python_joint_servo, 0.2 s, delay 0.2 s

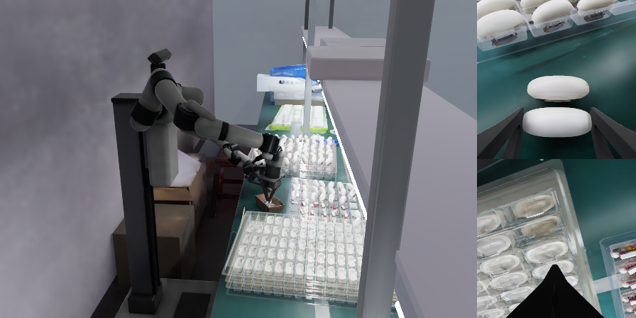R joints -60 48 -60 -71 -27 -56 -71, 446 -264 165, -12 0 -99, 37 93 -5, 0. L joints 13 65 -22 -121 38 8 4, 421 192 34, 75 -38 -54, -46 -89 -1, 58. Camera 496 -1753 859, -10 93 -34, 99 11 0
right.servo_j([-1.043, 0.843, -1.040, -1.237, -0.470, -0.969, -1.234])
right.gripper.move(0.000)
left.servo_j([0.229, 1.132, -0.388, -2.113, 0.666, 0.138, 0.062])
left.gripper.move(0.058)

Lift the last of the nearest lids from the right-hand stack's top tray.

right.servo_j([-1.020, 0.782, -1.008, -1.212, -0.780, -1.065, -1.230])
left.servo_j([0.263, 1.116, -0.354, -2.119, 0.649, 0.155, 0.044])
left.gripper.move(0.074)
